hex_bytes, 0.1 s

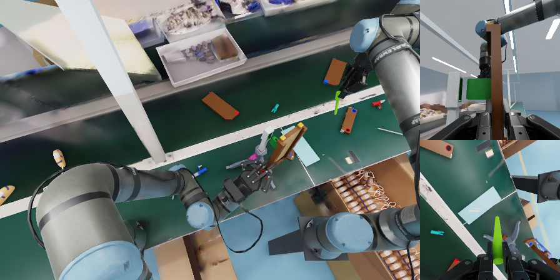R 458 670 533, -26 93 -26, -13 -30 -94, 17. L 195 741 300, 73 -41 54, 59 0 -81, 18. Camera 1008, -2 89 46, 100 2 0

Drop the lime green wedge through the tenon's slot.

5E181D7CA7A5790752FFF800800800800800800FF6
